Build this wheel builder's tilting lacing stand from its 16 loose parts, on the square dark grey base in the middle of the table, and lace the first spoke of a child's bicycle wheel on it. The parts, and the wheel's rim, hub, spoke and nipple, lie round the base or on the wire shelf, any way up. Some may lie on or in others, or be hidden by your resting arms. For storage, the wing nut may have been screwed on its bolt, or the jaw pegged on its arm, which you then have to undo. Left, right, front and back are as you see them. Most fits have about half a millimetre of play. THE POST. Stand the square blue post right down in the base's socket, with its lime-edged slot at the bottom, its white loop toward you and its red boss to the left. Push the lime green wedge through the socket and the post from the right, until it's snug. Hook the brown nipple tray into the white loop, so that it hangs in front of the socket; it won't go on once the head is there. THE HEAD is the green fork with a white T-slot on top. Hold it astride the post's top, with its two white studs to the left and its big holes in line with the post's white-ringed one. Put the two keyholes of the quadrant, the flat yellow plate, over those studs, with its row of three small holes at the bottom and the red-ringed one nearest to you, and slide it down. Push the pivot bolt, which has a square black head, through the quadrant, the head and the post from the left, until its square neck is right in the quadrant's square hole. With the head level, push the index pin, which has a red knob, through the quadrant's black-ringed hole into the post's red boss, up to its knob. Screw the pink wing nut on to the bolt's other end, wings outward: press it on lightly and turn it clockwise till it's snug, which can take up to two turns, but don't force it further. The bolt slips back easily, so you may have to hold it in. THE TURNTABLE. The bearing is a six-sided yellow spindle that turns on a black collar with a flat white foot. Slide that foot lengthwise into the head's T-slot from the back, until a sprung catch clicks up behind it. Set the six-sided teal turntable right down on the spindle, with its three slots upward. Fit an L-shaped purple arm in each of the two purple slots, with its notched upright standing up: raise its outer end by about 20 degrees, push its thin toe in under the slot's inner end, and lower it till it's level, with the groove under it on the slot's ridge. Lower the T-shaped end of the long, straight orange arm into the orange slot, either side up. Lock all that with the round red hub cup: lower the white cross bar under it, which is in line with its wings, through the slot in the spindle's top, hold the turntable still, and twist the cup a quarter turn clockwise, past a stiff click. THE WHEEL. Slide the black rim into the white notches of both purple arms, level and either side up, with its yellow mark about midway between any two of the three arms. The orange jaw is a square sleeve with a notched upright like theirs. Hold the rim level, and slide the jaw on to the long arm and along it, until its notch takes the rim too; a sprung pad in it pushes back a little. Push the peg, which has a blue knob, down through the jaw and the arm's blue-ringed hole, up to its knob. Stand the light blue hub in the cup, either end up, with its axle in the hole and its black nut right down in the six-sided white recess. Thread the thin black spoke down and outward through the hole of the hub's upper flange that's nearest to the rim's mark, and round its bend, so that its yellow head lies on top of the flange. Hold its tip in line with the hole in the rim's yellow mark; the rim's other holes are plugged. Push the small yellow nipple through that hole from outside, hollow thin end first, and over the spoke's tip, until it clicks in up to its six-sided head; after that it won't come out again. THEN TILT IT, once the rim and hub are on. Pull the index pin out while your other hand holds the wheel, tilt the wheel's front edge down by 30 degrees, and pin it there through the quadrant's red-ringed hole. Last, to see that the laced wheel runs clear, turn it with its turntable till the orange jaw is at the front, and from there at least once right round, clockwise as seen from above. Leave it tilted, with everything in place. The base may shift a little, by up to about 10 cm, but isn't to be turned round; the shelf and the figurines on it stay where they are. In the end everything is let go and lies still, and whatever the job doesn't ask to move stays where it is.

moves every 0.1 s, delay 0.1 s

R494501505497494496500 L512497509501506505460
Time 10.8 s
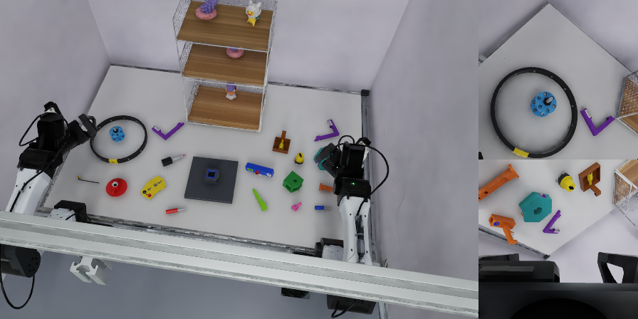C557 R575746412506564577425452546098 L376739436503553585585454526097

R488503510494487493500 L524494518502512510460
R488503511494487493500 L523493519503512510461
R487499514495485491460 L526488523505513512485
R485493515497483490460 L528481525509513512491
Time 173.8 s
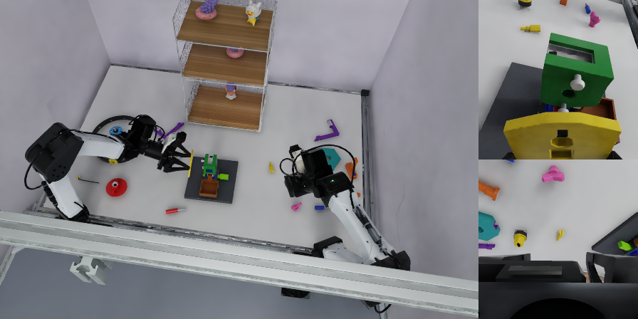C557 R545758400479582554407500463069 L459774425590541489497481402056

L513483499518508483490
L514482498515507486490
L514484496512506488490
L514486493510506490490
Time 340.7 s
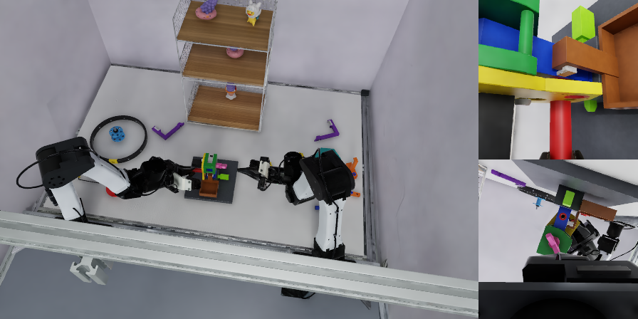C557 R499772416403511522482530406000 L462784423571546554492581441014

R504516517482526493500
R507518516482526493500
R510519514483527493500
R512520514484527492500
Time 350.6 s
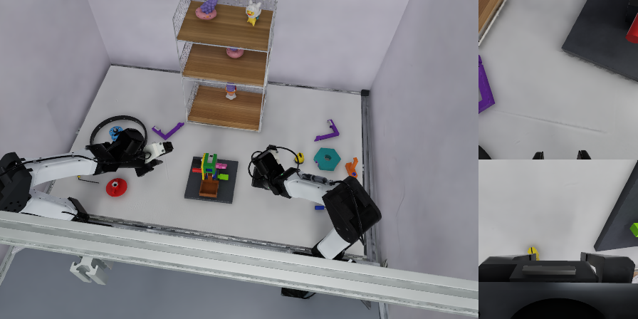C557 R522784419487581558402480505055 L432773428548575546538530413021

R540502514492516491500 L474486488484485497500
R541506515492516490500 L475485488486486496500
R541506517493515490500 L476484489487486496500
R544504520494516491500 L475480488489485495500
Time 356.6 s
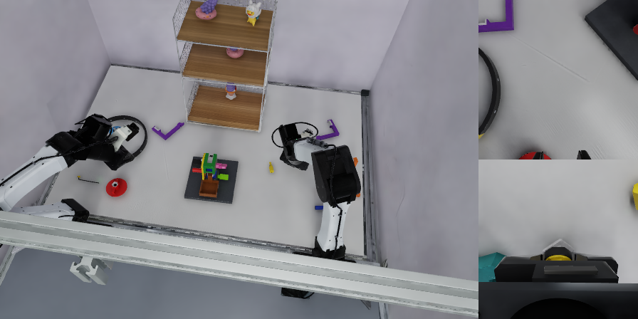C557 R555795441523589540411503546033 L414758420542583537569497427021

R470457498497480497490 L529503499490520497500
R461459498497475497490 L534498500490523494500
R459463496497473497490 L537499500488525492500
R462467492496473497490 L537502499487525491500
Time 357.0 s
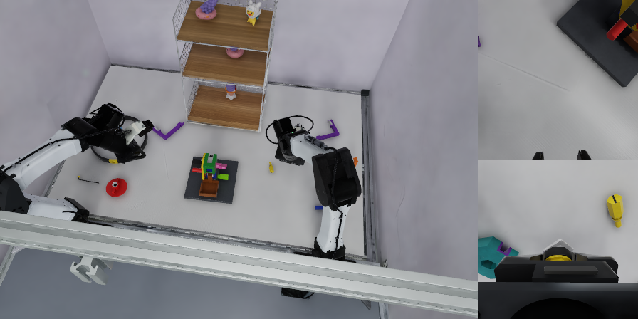C557 R548788440519590539405508529033 L423759423548585521556489418021

R464469490496473497490 L536503499487525490500
R462468490497473498490 L535503498487525488500
R460466491498473499490 L535502499487524486500
R455464496500474500490 L532503499487523485500
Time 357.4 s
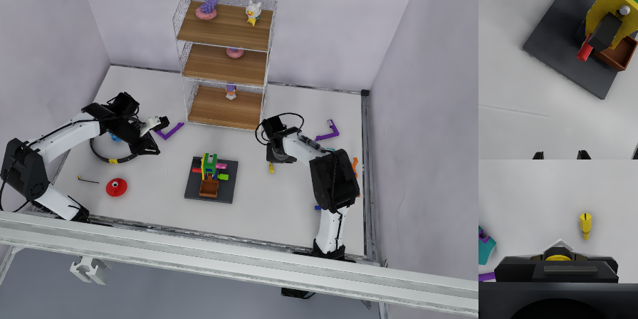C557 R537784437512592537401511503033 L435760427557582501536476410021

R453464500501475502490 L530503498487521484500
R459468502502480502490 L522501495489517486500
R460473504502482503490 L519500495489515486500
R458479505501484503490 L518499496490514486500
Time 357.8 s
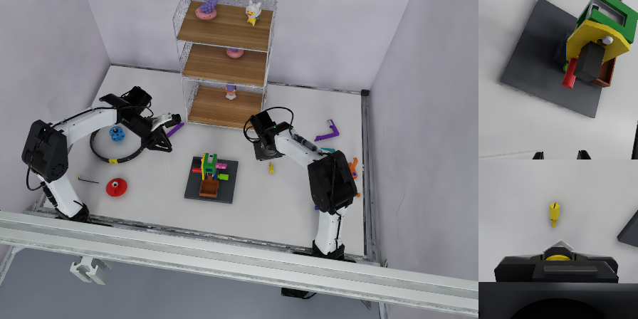C557 R524776437502592540402510481033 L444763431565574484517465408021

R453482508501484504490 L519500499489513485500
R464486506501488503490 L512501495490510489500
R462486504501488503490 L511501495490510487500
R461483504501487504490 L512499496490510485500
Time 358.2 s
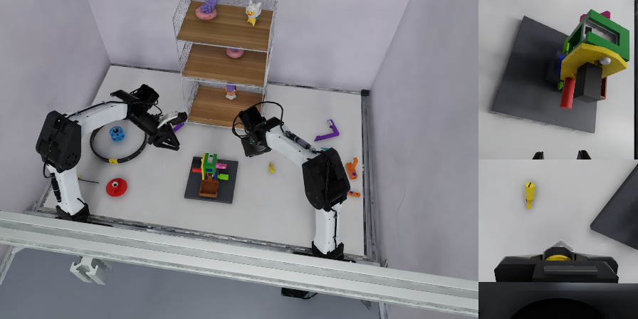C557 R513773439494591540406508468033 L450765434570566473504459409021

R452480507503485505490 L516499500489511483500
R448479505503484505490 L516504503488510482500
R446480501503484505490 L515505503488509482500
R447480500503485505490 L513504503488508482500
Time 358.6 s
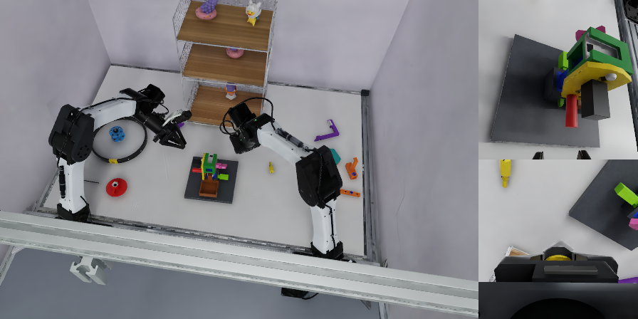C557 R499770441484590541411505455033 L455769438575554463490454412021

R452482497503486505490 L508499500490506486500
R458483494503488504490 L503495496492503490500
R465484492502490504490 L499492492493502494500
R469484493502491504490 L497490492494501496500
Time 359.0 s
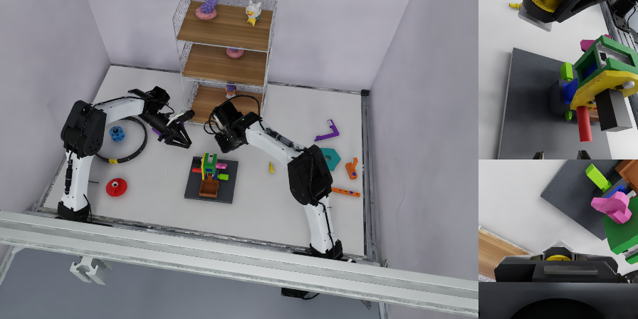C557 R488767440477588540416503446033 L458771440578547458483452414021

R474485495502493504490 L497492492494501498500
R478486496502494503490 L497493492494500498500
R482488494502495502490 L497493493494500498500
R485488492502496502490 L496493492494500498500
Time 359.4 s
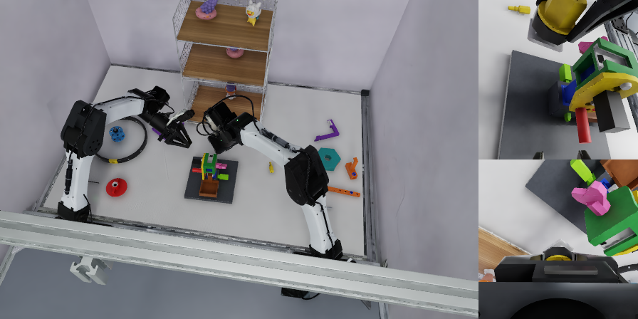C557 R482766439473588540419502441033 L458771440578546458482453414021

R486488490501497502490 L496494492493500498500
R488488490501497502490 L496494491493500498500
R489488490501498502490 L496493491493500498500
R491488491501498502490 L496494492494500499500
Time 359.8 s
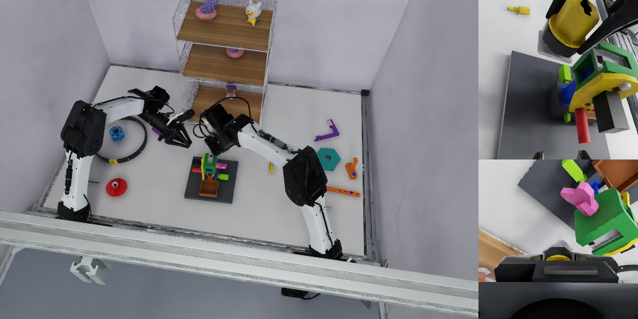C557 R480766437472588539421502439033 L458771440578546458482452414021

R493488493501499502490 L497496493495500499500
R494488495 L498497494497500499500
R496488496 L498498496
R496488496 L499498498
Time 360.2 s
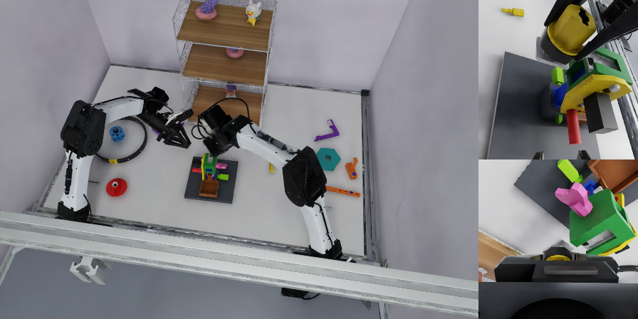C557 R479766436471588539422502438033 L457770439579543456481448416021

R496488496 L500497500
R496488496 L500497501
R497488498 L500497501
R498488500502500503490 L500497501
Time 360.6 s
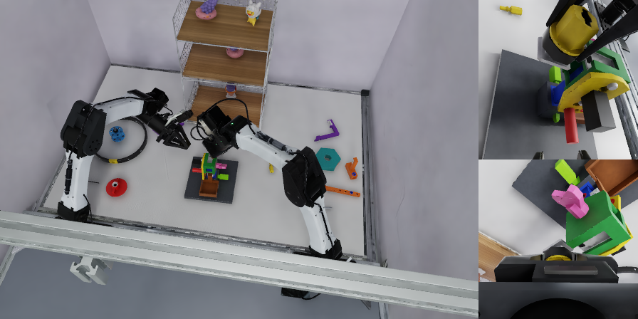C557 R478766435471588538422502437033 L457770438579542456481447417021

R499488502502501503490 L500498501
R499488502502501503490
R499491502502500502490
R499495502
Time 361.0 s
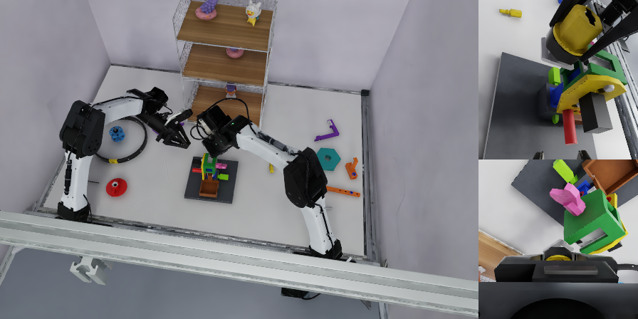C557 R478764434470587539422501438033 L457769438579542456481448416021

R499499502
R499501501
R498501501
R498501501
R499501501
R499502501
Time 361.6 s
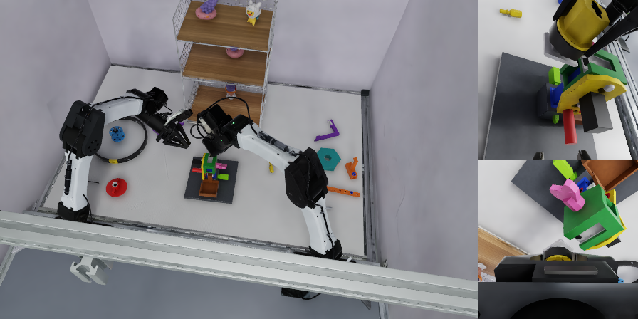C557 R478763434470587540422501438033 L457769438579542456481449416021

R499502500
R499503500
R499503501
R500502501
R500502501
R499503500
R499503500
R502505499497500497490
R506507499495500494490
R506508498494499493490
R505512494494499493490
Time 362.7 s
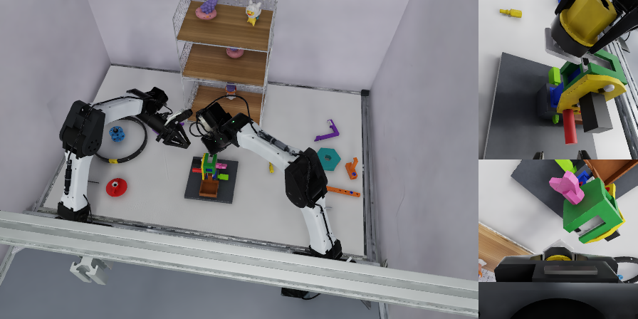C557 R477761435469586540422501437033 L457769438579542456481449416021

R506515491495500494490
R505515489495500495490
R505514488496500496490
R506514489496501496490
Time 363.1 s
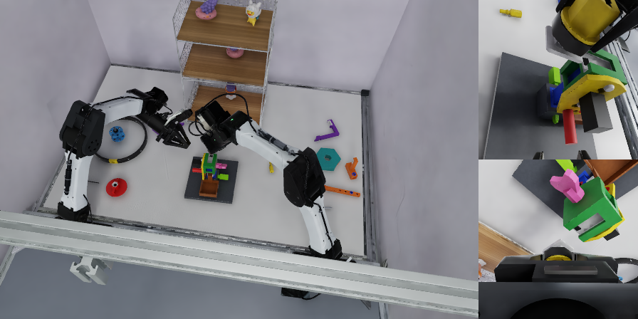C557 R477761435470587539422502437033 L457769438579542456481449416021

R506514490496501496490
R506511492497501496490
R507510494497501497490
R507510494497501497490
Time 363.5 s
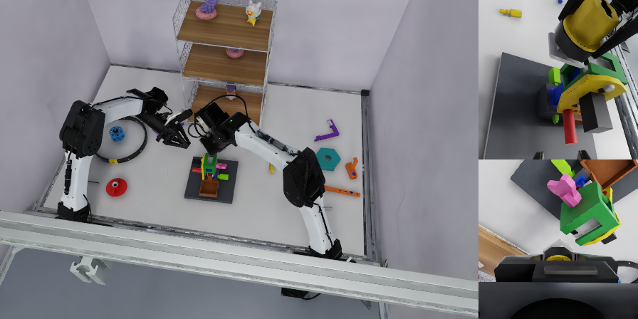C557 R476762434470587538423502436033 L457769438579542456481449416021

R507510494497501497490
R506508494497501497490
R505504496498501498490
R504502497
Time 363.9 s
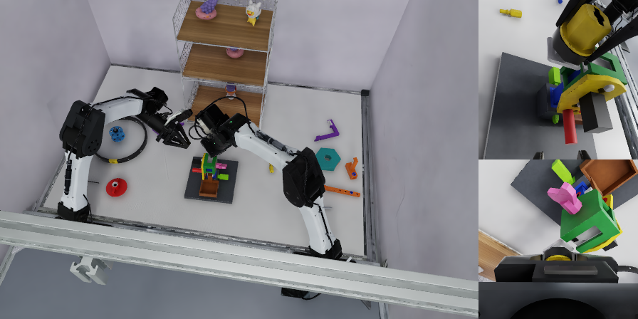C557 R477764433472589537423502436033 L457769438579542456481449416021

R503501498
R502500498
R501498499
R501498500
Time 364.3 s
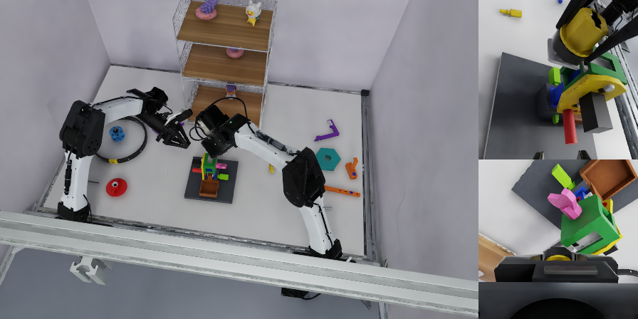C557 R478765432473589536423502437033 L457769438579542456481449416021

R500497501
R500497501
R500497501
R500497501
R500497501
R500497501
R500497501
R500497501
R500498501
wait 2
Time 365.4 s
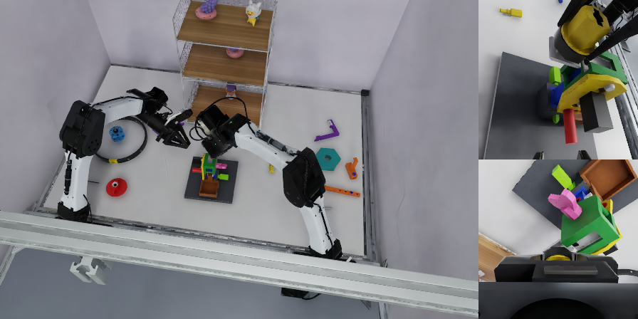C557 R478764432473589536422502437033 L457769438579542456481449416021

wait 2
R499499501
R498498500501500500490
R498498500
R498498501
R498498501
R498498501
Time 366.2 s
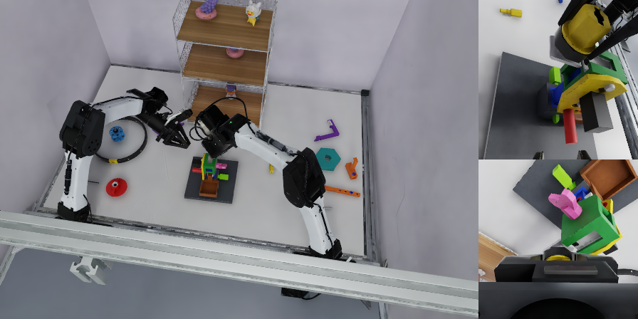C557 R478764432474589536422503437033 L457769438579542456481449416021

R498498501
R498498501
R498498500
R498498501
R499498501
R499498501
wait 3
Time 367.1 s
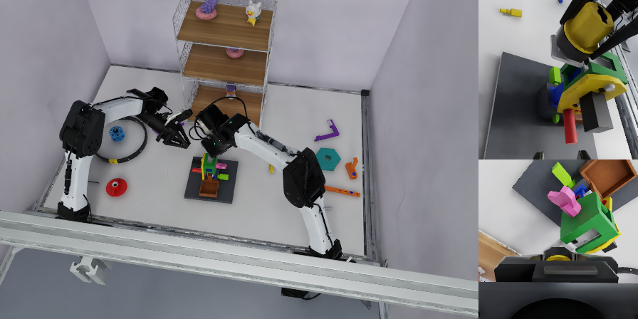C557 R478763432473589537422503437033 L457769438579542456481449416021

hold
R500501499
R500501498
R500501497
R500501496
R500501495
R500502494
R501502493
R501502492
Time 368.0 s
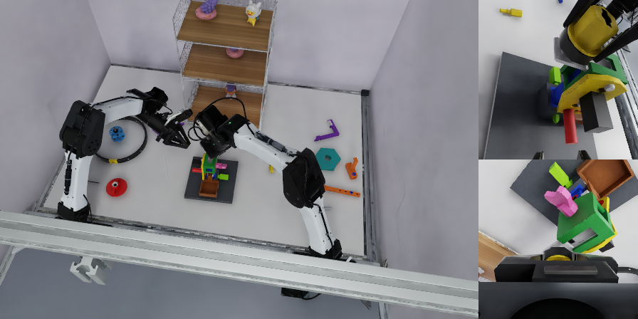C557 R477763432473589537422503437033 L457769438579542456481449416021

R502502493
R502503494
R502503494
R502503494
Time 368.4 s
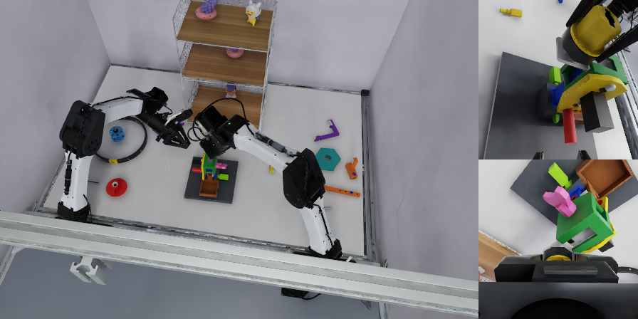C557 R477763431474589538422503438033 L457769438579542456481449416021

R502503494
R501503494
R501502495
R501502496
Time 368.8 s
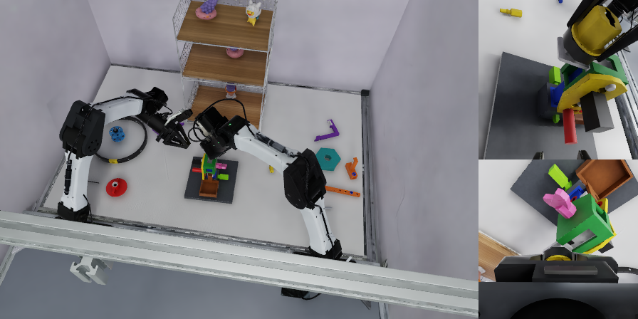C557 R477763431473589538422503438033 L457769438579542456481449416021

R501503496
R501502496
R501503496
R501502496
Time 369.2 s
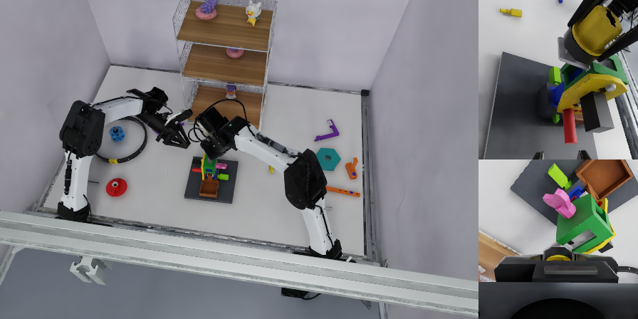C557 R477763431473588538422503438033 L457769438579542456481449416021

R501502497
R501502497
R501502497
R501502497
R501502497
R501502498
R501502498
R501502498
R500502498
R501501498
R501501498
R501501499
R501501499
R499501496500501499490
R498500493501501500490
R497501489
R497501486
R496501483500500501490
R496502479
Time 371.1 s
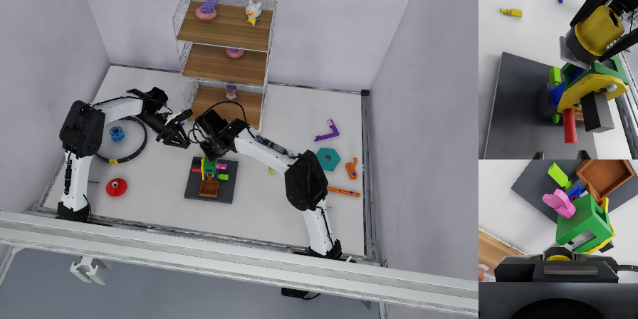C557 R477763431474587542420505440033 L457769438579542456481449416021

R495502476498498501490
R495502474497497501490
R494502473496496501490
R494503471495495500490
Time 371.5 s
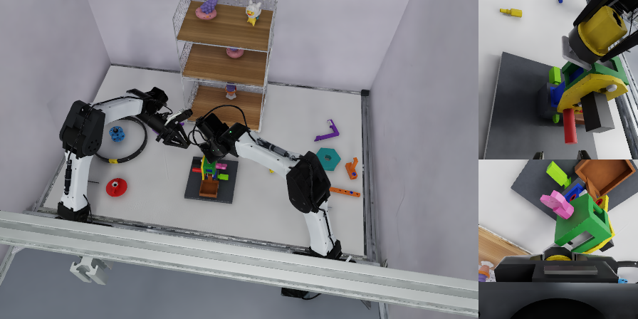C557 R477763430474585546419506442033 L457769438579542456481449416021

R494503469494494500490
R494503470494494500490
R495503472494494499490
R495503473494495499490
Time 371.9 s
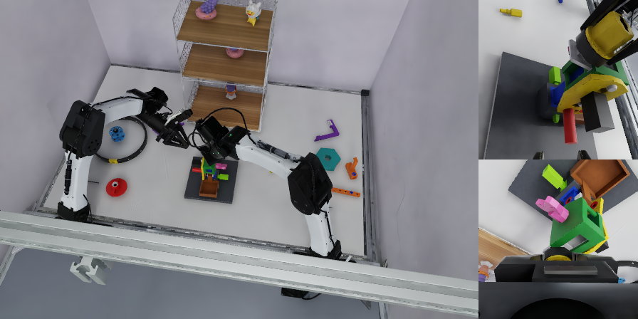C557 R477763428473584547419506442033 L457769438579542456481449416021

R495503474493495499490
R495503474493495499490
R495503474493494499490
R495503474493494499490
R495503474493494499490
R495503474493494499490
R490509469491492500490
R485516465488490501490
R495520465487492497490
R504524466486494493490
R495520467487492497490
R485515468488490501490
R476510469490488505490
R468505470491486508490
R468506470491486508490
R469506471491486508490
R478510472489488504490
R487515472488490500490
R487515473488491501490
R494518473487492498490
R500521474487493495490
R505523474486494493490
R505523475486494493490
R501521475486493495490
R498520476487492496490
R495519477487492497490
R493517477487492498490
R490516478488491499490
R487515479488491501490
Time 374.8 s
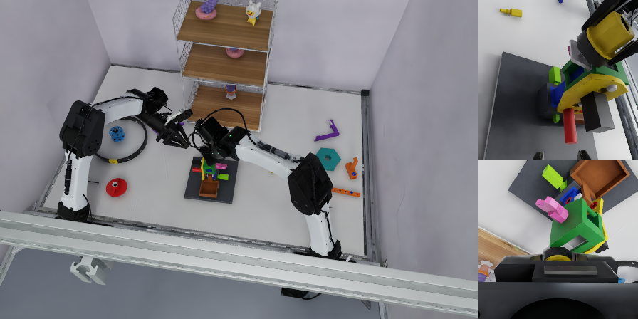C557 R477763428473584547419506442033 L457769438579542456481449416021

R487514480489491501490
R487514481489491501490
R487514481489491501490
R487514481489491501490
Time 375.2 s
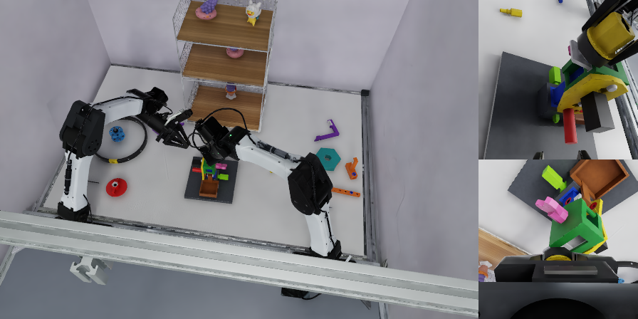C557 R477763428473585546419506442033 L457769438579542456481449416021

R488514482489492501490
R488514483490492501490
R488514484490492501490
R500500500500500500490
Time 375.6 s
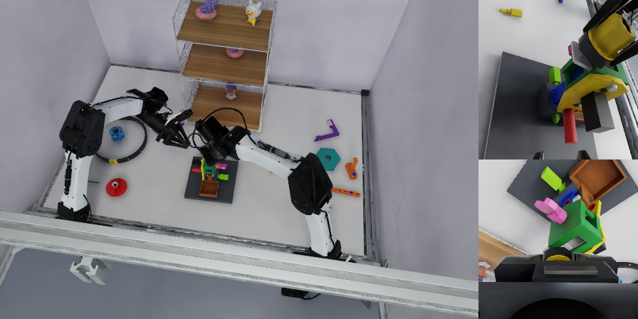C557 R477763427473585545420506441033 L457769438579542456481449416021

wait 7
R498505492495497500490
R497510484490494499490
R497510484490494499490
R496513481487492499490
R494516478485491499490
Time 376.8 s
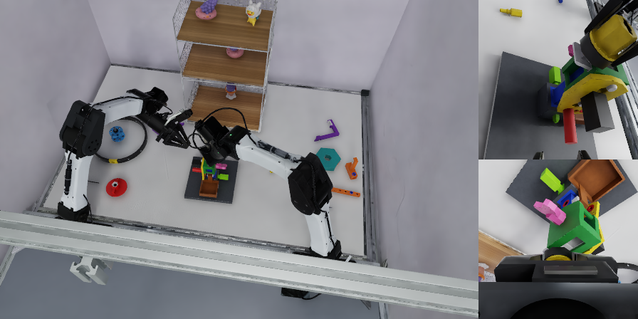C557 R477763426472586543420505440033 L457769438579542456481449416021

R494515480487493499490
R495513488493496499490
R496513490496498499490
R495513487496498499490
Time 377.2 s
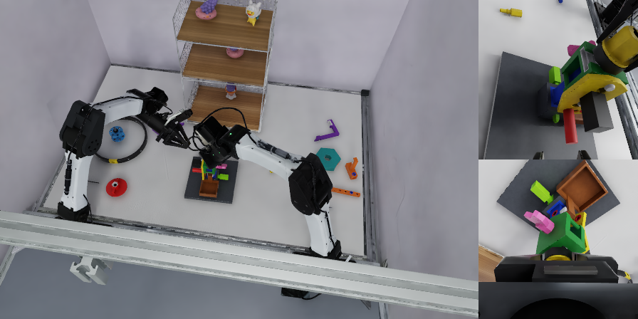C557 R476763422470588536423500436033 L457769438579542456481449416021

R496513487496498499490
R496513485496498499490
R496513485496498499490
R496513483495497499490
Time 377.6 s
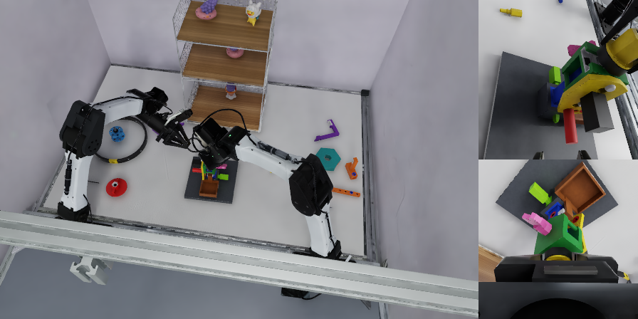C557 R476763421470588537423500436033 L457769438579542456481449416021

R495514480494497499490
R495514480494497499490
R496514480494497499490
R496514481493496499490
